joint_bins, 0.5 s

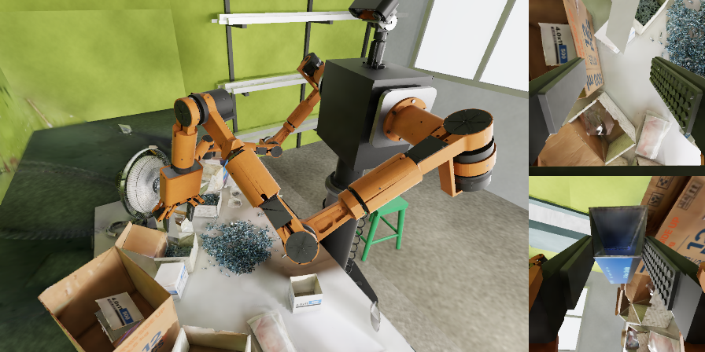R joints 134 -96 -86 -57 68 64 0, 651 12 349, 48 87 -14, 18 -25 -95, 40. L joints -150 -87 130 -88 -43 112 8, 602 191 396, 22 -21 -95, -87 -49 -9, 54. Torso joints 84. Base. Camera 506 711 868, -20 -80 -56, -97 24 0

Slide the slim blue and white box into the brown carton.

114 127 140 136 150 137 129 97 122 120 128 140 114 134 143 196 128 128 128 128
